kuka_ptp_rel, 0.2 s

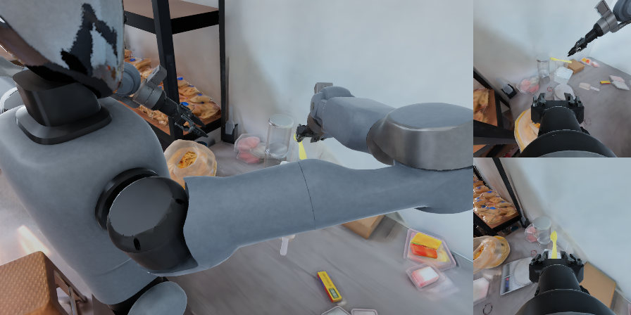R joints -130 -50 92 92 107 -33 4, 631 -58 251, 48 44 -76, 68 -73 0, 38. L joints 131 -6 -98 -134 -90 40 -5, 429 207 264, 61 -43 -66, -57 -82 0, 63. Camera -121 -455 787, 59 55 -60, 69 -72 1

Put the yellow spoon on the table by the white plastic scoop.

R: PTP_REL {A1 1.70, A2 -1.09, A3 -2.70, A4 -0.31, A5 1.12, A6 1.44, A7 -0.81}
R: GRIP(37.7)
L: PTP_REL {A1 -0.05, A2 0.09, A3 -0.02, A4 -0.04, A5 -0.11, A6 0.03, A7 -0.09}
L: GRIP(61.8)
